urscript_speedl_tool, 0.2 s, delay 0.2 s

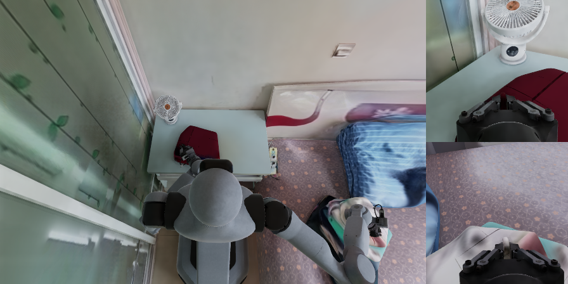R 906 1294 146, 71 67 -22, -30 0 -95, 11. L -204 1286 684, -47 46 76, 85 0 52, 10. Camera 1540, 0 88 48, 100 0 0

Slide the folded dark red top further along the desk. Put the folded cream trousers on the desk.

speedl(in_tool([-0.001, 0.002, 0.000, 0.00, 0.00, 0.00]), a=5) # right
rq_move(255) # right
speedl(in_tool([0.003, -0.029, 0.008, 0.07, 0.00, -0.03]), a=5) # left
rq_move(255) # left
